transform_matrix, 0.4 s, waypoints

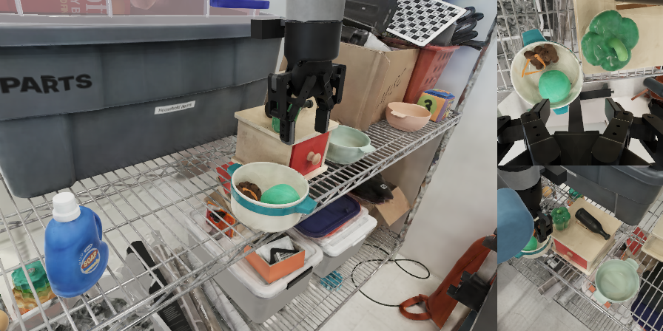R 636 -7 146, -12 -3 -99, -5 -100 4, 66. Camera 360 371 346, 62 -60 -51, -65 -75 9
matrix: 0.991 -0.049 -0.121 0.636 -0.053 -0.998 -0.030 -0.007 -0.119 0.036 -0.992 0.146; gripper: 0.066

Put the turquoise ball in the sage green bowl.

matrix: 0.945 -0.071 -0.320 0.650 -0.101 -0.992 -0.078 0.044 -0.311 0.106 -0.944 0.130
